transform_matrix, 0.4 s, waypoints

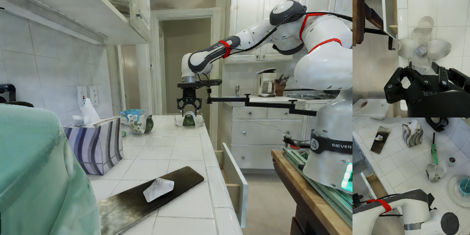R 461 -404 251, -1 23 -97, 100 1 -1, 69. Camera 428 550 450, 11 -97 -21, -99 -11 -2
matrix: -0.012 1.000 -0.008 0.461 0.974 0.014 0.226 -0.404 0.226 -0.006 -0.974 0.251; gripper: 0.069

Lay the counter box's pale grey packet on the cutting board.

matrix: -0.057 0.998 -0.001 0.462 0.998 0.057 0.009 -0.402 0.010 -0.001 -1.000 0.306
